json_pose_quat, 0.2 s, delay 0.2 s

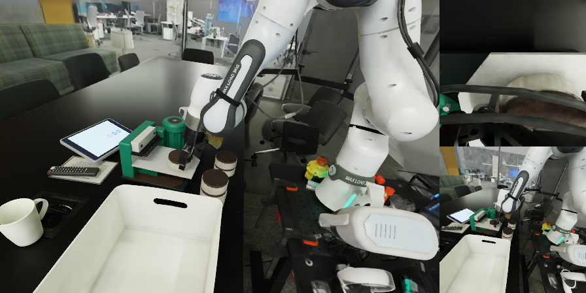R 539 -101 93, 18 -3 -98, 13 99 0, 89. Camera 429 561 583, -1 -86 -52, -99 -6 13
{"arm": {"position": [0.539, -0.101, 0.093], "rotation": [0.092, 0.066, 0.994, -0.008], "gripper": 0.089}}

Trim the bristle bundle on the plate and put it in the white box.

{"arm": {"position": [0.541, -0.101, 0.092], "rotation": [0.088, 0.066, 0.994, -0.007]}}
